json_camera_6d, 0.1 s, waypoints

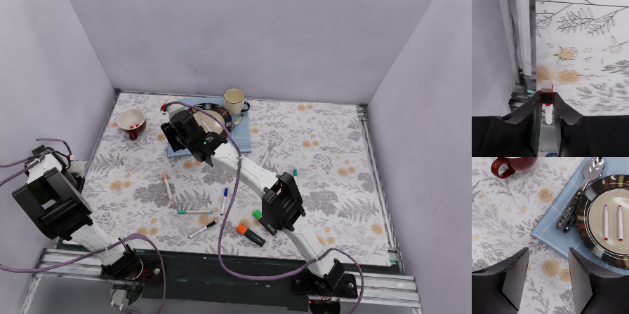R -202 -74 948, -54 -33 77, 78 -53 33, 45. L -557 175 944, -15 54 83, 99 4 15, 12. Camera 943, 1 -53 -85
{"right": {"position": [-0.202, -0.074, 0.948], "rotation": [-0.297, -0.781, -0.549, 0.784, -0.528, 0.326], "gripper": 0.045}, "left": {"position": [-0.557, 0.175, 0.944], "rotation": [-0.043, -0.842, 0.537, 0.988, 0.043, 0.147], "gripper": 0.012}}

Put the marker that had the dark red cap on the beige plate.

{"right": {"position": [-0.202, -0.074, 0.949], "rotation": [-0.296, -0.783, -0.548, 0.786, -0.525, 0.326], "gripper": 0.045}, "left": {"position": [-0.490, 0.105, 0.933], "rotation": [-0.213, -0.836, 0.506, 0.977, -0.181, 0.113], "gripper": 0.000}}
